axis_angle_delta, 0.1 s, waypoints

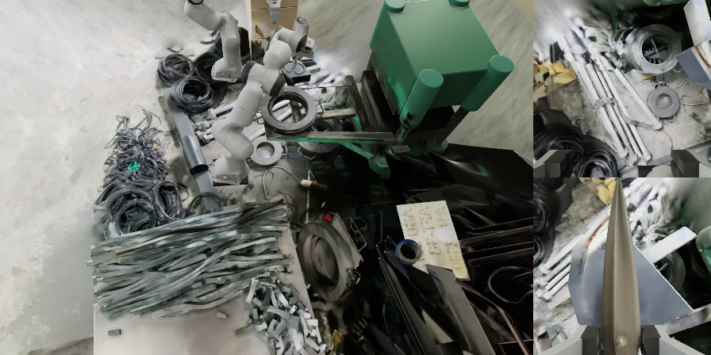R 395 231 266, -3 9 -100, 96 -29 -5, 27. L 278 522 326, 0 0 -100, -1 -100 0, 69. Camera 105 -1332 1781, 3 45 -89, 100 -7 0

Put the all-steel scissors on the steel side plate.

right position: -0.1 0.1 -0.2; rotation: 0.85 -0.15 0.50 0.2; gripper: 1.6
left position: -0.1 0.0 0.1; rotation: 0.43 -0.24 0.87 0.5; gripper: 7.0
